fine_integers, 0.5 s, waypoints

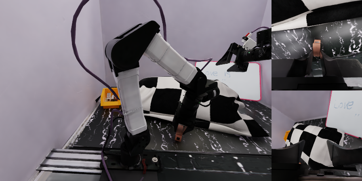R 403 -175 272, 88 35 -31, 21 -89 -40, 86. L 133 107 46, 45 -2 -89, -33 -93 -15, 25. Camera -330 279 406, 93 5 -37, 5 -100 1
40273,-17493,27239,-22192,650,-14841,8640,13318,10684,4596,-29379,5594,-7003,2481

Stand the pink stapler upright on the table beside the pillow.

40273,-17493,27239,-22185,643,-14851,8640,13360,11206,4293,-29217,5560,-6940,3638
